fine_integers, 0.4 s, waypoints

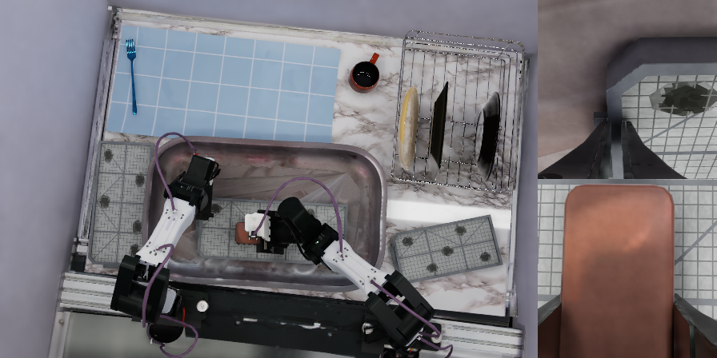R 204 92 45, -10 82 -57, 99 10 -3, 53. L 241 250 28, 8 0 -100, 7 -100 1, 7. Camera 148 55 1505, 14 2 -99, 13 -99 0
20375,9243,4548,-15538,-16838,-7760,5250,24053,24997,2807,31334,1161,1322,675

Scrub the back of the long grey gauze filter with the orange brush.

19913,15774,3796,-15935,-16860,-7688,1324,23733,25066,1712,31289,1173,1159,0
